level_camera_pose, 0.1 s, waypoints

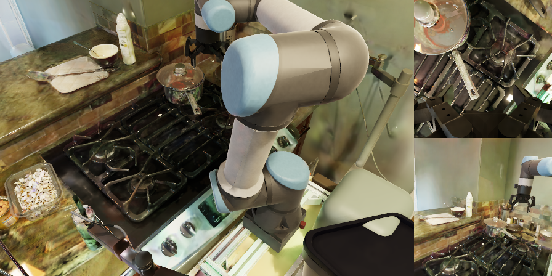R 3 543 915, 1 99 10, 99 1 -16, 85. Camera 1052, 0 69 72, 100 0 0
R501636479501599510599501484085

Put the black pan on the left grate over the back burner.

R516639508503599517596502471085
